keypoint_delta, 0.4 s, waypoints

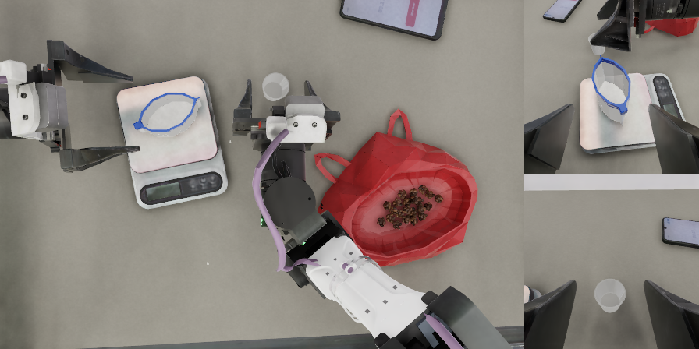R 79 633 135, 1 11 99, 100 -1 0, 78. L -120 590 89, 98 18 8, 9 0 -100, 85. Camera 706, 9 100 2, 100 -9 0

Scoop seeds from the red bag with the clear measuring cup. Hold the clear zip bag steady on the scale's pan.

R499529504504501499495501499 L517548508501477498507478489
